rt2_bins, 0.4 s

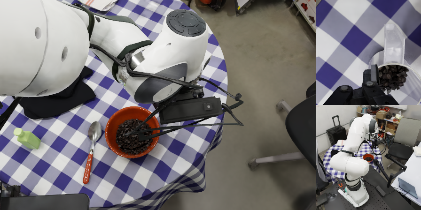R 398 -550 132, -1 0 -100, -10 100 0, 50. Camera 81 -487 822, 44 -2 -90, -6 -100 0

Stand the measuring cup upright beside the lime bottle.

0 119 127 107 128 128 128 110
